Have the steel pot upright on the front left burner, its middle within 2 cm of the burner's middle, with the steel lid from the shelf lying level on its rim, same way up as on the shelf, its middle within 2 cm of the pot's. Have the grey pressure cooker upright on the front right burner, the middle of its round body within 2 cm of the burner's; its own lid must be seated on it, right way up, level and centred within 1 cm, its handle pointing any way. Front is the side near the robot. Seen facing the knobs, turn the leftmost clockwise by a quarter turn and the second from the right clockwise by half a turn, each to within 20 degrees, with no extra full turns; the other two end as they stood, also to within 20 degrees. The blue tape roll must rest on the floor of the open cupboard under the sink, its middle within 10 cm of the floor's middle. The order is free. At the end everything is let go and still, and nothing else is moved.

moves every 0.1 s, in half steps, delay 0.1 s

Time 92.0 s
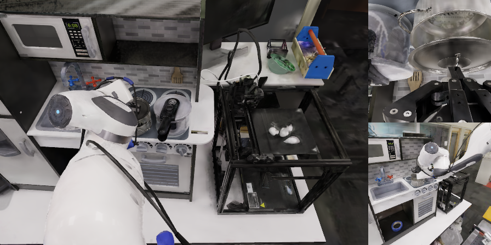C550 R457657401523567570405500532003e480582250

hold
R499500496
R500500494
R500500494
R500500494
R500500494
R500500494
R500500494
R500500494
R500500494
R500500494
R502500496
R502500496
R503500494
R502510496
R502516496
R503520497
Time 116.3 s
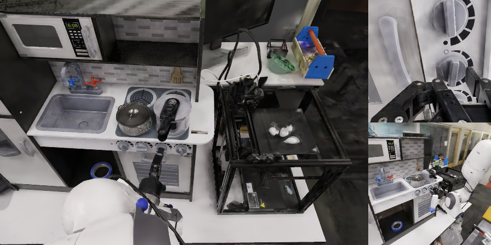C550 R480696379519500598514401497036e471588263

hold
hold
hold
R500498500500500500465
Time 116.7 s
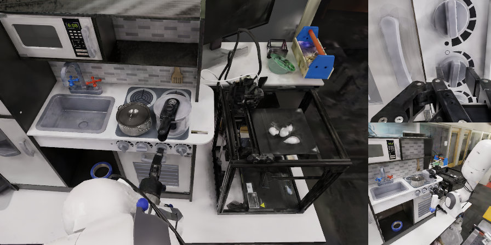C550 R480696380518500598513401497036e472588263

R501498499500500500465
R501498499500500500467
R501498499500500500483
R501502499499500501491
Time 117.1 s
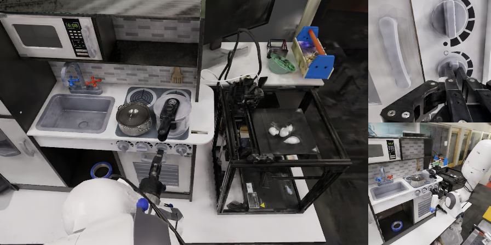C550 R480696380518499598513401497010e472588263

R501502499499500501491
R500502497499500501491
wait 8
R501502499506500546491
R501502499515500589491
R501502499521500624491
R500504497524500640491
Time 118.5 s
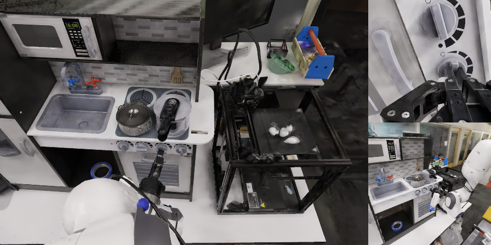C550 R480696380518499598545411491010e472588263

R500504497525498647491
R500504497526498649490
R499506499526498649490
R497506497526500649490
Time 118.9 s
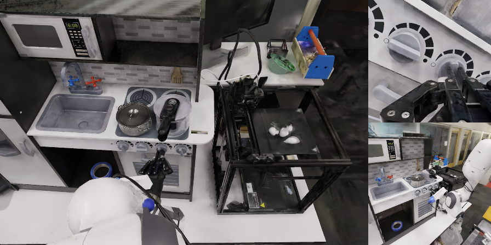C550 R480695380518499598593468482011e474588263

R497506497526498649490
R496506498526498649490
R494506497526498649490
R494506497526498649490
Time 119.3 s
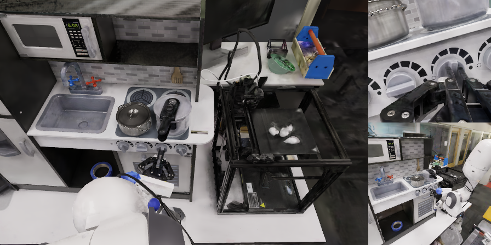C550 R481696380519500598588545483011e475588263

R493506498526498649490
R493504498526498649490
R493504498529498649490
R493504498529500649491
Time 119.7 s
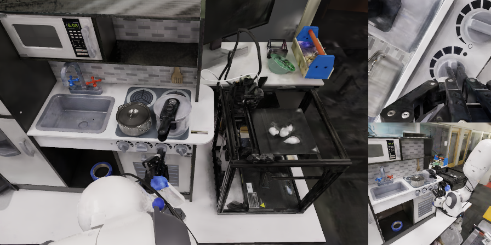C550 R481696380519500598540591492010e477588264

R493502498522500604491
R492502497513500559491
R492502497506498527491
R492502497505498514491
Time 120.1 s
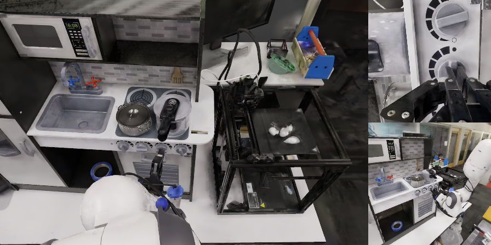C550 R481696380519501598491600501010e478588264

R492502497504498510491
R492500497502498509491
R492500497503498506491
R492500497
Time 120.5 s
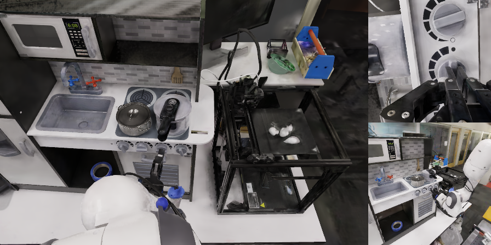C550 R481696380519501598488599501010e478588264

R492500497
R492500494503498503540
R492500488503498503540
R491500460503498503540
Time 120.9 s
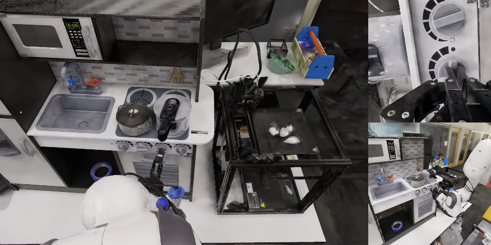C550 R480696380518501598487599502022e478588264

R495500437501500501540
R502498431501502501540
R506486430503508500540
R509472435503512500531
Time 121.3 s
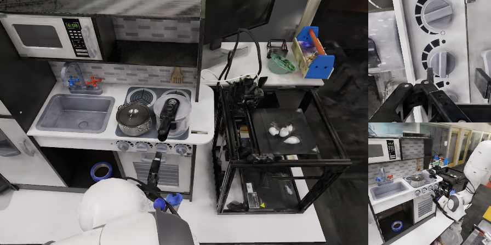C550 R478699373516501599486599501070e477587263

R510464440503516500519
R510462445503516500507
R510462451504514499500
R512466457503514497500
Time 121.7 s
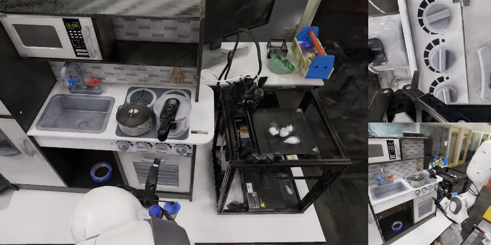C550 R477698368520501598485599502088e477586260

R515470460502514496500
R515472460502514496500
R513472461502512496500
R513472464502512496500
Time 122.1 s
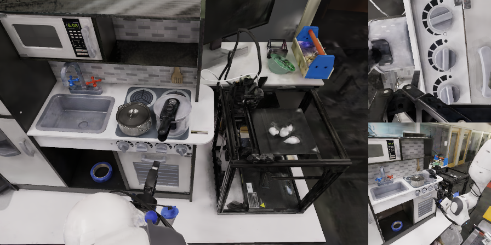C550 R477696365522501597484599502088e477585257

R513474469502510496500
R513476475502510496500
R514478477502510496500
R512478478502510496500
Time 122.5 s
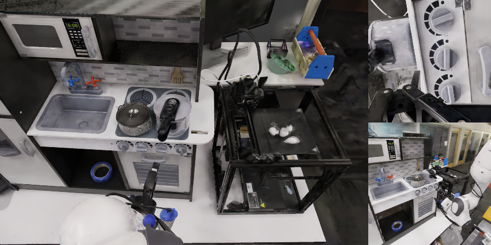C550 R477696364523501597484599502088e477584255

R512478478502508496500
R509480481502506496500
R509484486
R507490493
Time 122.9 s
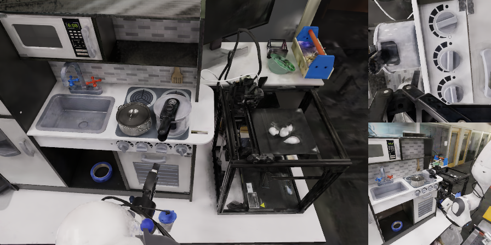C550 R478694361526500597486599503088e477583254

R504498499
R503502503
R501506504
R501506504
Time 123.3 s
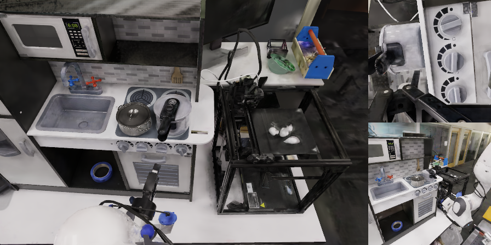C550 R479692360527500596487599504088e477583252

R500506506
R498506504
R498506504
R498506504
R498506504
R498506504
R498506504
R498506504
R498506504
R500504506
R500502506
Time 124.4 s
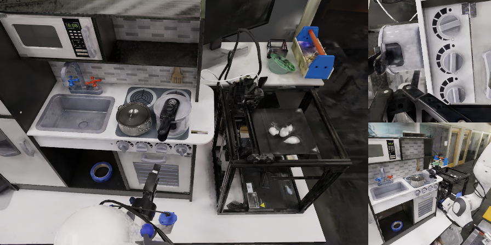C550 R479693360527500596487599503088e477583252

R498500504
hold
hold
hold
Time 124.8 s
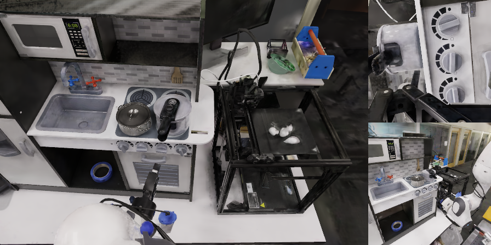C550 R479693361527500596487599503088e477583253

hold
hold
hold
hold
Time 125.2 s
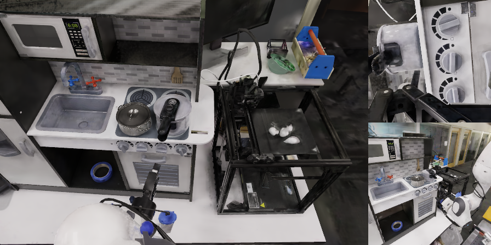C550 R479693361527500596487599503088e477583253

hold
hold
hold
hold
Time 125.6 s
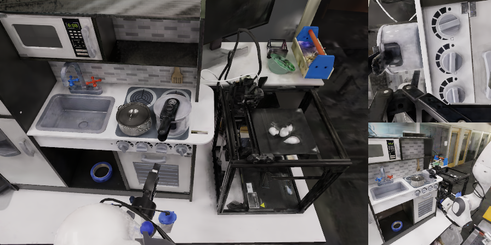C550 R479693361527500596487599504088e477583253

hold
hold
hold
hold
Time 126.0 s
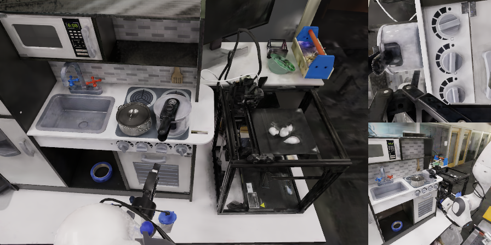C550 R479693361527500596487599504088e477583253

done
